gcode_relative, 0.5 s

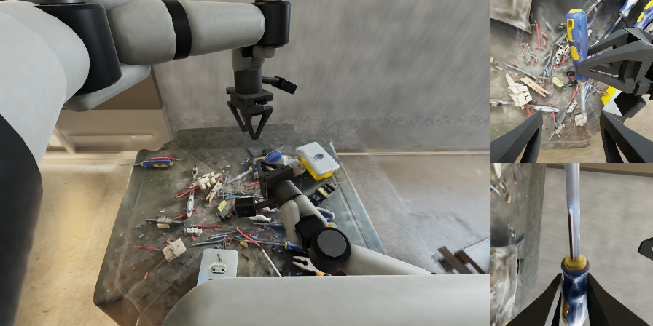R 466 20 132, 90 43 -11, 5 14 99, 20. L 497 48 218, -26 -3 -96, -87 -41 25, 50. Base. Camera 63 61 563, 69 0 -72, -1 -100 -1

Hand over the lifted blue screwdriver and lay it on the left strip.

T1 G91 G1 X1.0 Y18.1 Z11.1 A11.3 B-7.2 C-6.6 S0.0
T2 G91 G1 X13.3 Y-41.4 Z-0.5 A0.1 B0.7 C0.7 S50.2
M100 (base) 0.1 0.0 0.0
